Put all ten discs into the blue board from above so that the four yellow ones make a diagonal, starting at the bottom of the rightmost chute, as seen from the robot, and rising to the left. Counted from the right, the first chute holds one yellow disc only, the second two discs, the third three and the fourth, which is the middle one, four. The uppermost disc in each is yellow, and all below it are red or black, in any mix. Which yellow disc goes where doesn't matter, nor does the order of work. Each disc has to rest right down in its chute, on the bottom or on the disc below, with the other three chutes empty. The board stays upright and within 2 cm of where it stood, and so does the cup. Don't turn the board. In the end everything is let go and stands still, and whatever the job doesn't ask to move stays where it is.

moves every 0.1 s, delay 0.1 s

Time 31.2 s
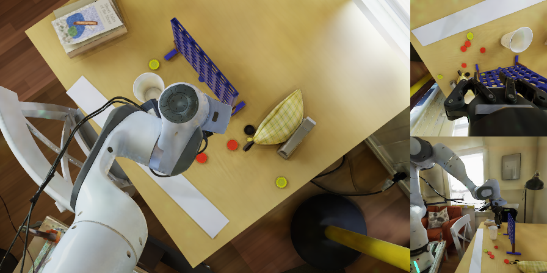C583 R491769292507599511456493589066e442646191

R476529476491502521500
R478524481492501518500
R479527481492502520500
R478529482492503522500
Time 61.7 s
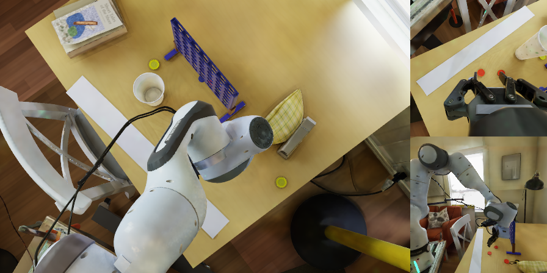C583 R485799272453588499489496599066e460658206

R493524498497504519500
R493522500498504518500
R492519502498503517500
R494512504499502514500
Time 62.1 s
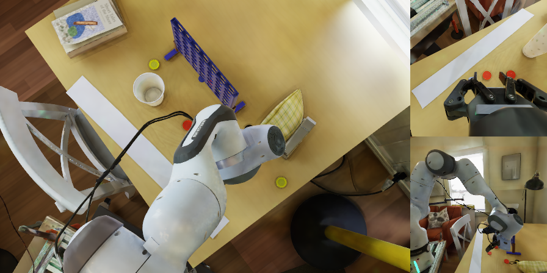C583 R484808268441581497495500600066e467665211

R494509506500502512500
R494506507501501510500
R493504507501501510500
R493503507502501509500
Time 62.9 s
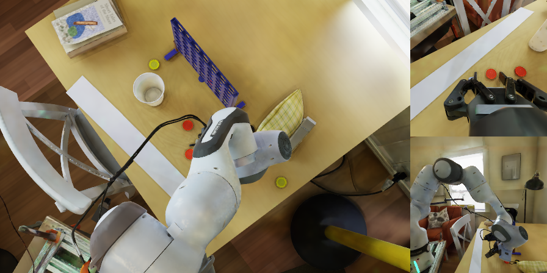C583 R484816267433574497499504600066e474673216

R493498508503499506500
R493498508503500505500
R493498508502500505500
R493498508502500505500
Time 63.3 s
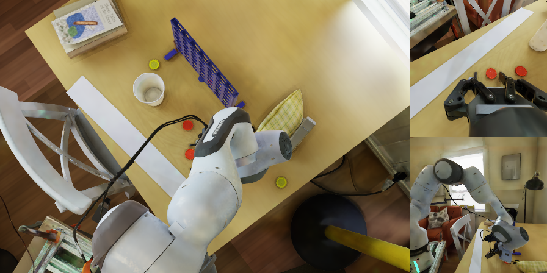C583 R484817267433574497499503600066e474674216

R493498507502500505500
R493498507502500505500
R494498506502500504500
R496498505502500503500
R497498503
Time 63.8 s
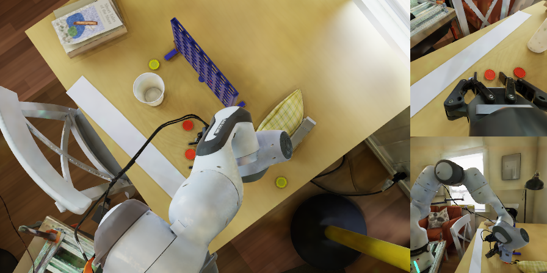C583 R483817268430572498499502600066e475675216

R499498501
R500498500
R500498500
R500498500
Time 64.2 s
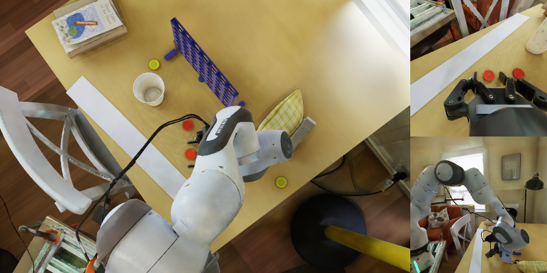C583 R482817269429571498499501600066e476676216

R500498500
R500498499
R500498499
R500498499
R500498499
R500498499
R500498499500500500460
R500498499500500500460
R500498499500500500460
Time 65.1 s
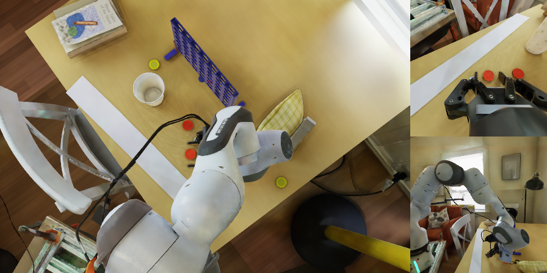C583 R482817269429571499499501600058e476676216

R500500499500499500464
R500501499500499500473
R500501499500499499482
R500501499500500499487
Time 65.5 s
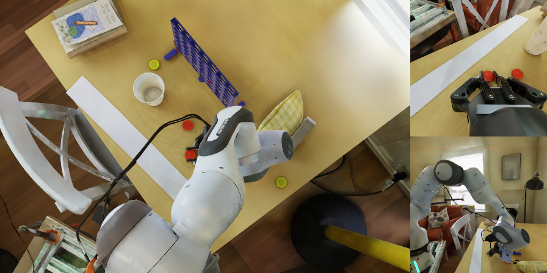C583 R482816269429570499499501600030e476675216

R500501499500500499487
R500494500500500499487
R500487500
R501475503501498495490
R501464505502496491490
R500455508504494485490
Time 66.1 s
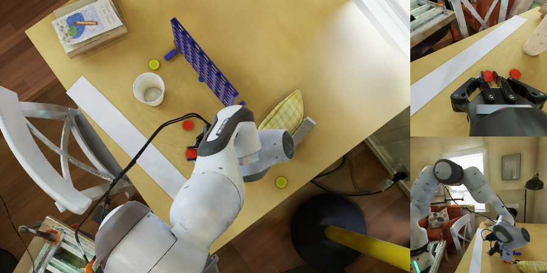C583 R483813270430571499498499600030e474673215

R500450510505492479490
R501450511506491475490
R501450512506491474490
R502452512506492473490
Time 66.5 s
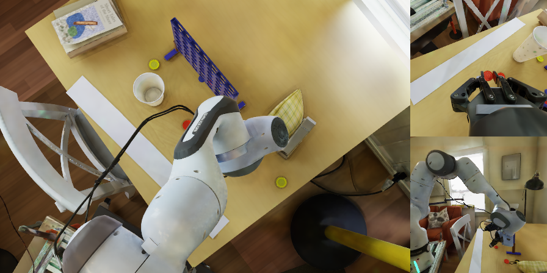C583 R484800276443582500489493599030e465663210

R504454513507493474490
R506456515507493474490
R506457517507493474490
R507458519508493474490
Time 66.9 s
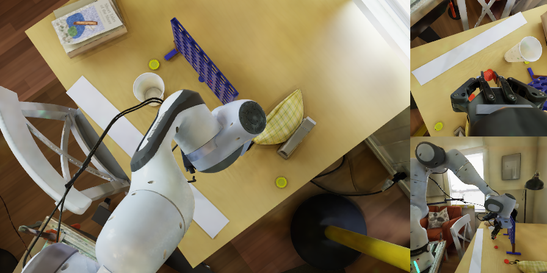C583 R485787283464593502477489597030e453653203

R507458522508493474490
R507459523508493475490
R507459525509493475490
R508460527509493475490
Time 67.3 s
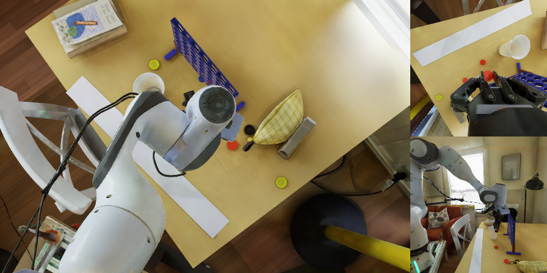C583 R488775290488599507465489593030e446648196

R508461529509493475490
R508462531509492476490
R509463533510492476490
R510465534510492477490
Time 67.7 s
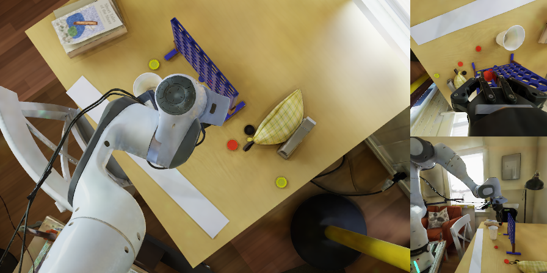C583 R491763299512598515454492588030e441646192

R511467536510492477490
R512472535509493479490
R512477532509494482490
R511482529508495485490
